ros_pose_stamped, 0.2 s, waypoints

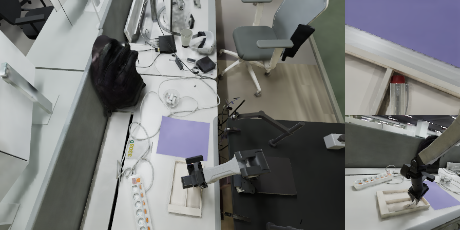R 291 21 20, 12 -48 -87, -96 -28 2, 28. Camera 415 208 1155, 2 -45 -89, -100 -6 0
pose: {position: {x: 0.2913, y: 0.0206, z: 0.0197}, orientation: {x: 0.774, y: -0.577, z: 0.201, w: 0.163}}
gripper: {position: 0.0276}

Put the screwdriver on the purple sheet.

pose: {position: {x: 0.2920, y: 0.0202, z: 0.0201}, orientation: {x: 0.775, y: -0.578, z: 0.199, w: 0.160}}
gripper: {position: 0.0000}
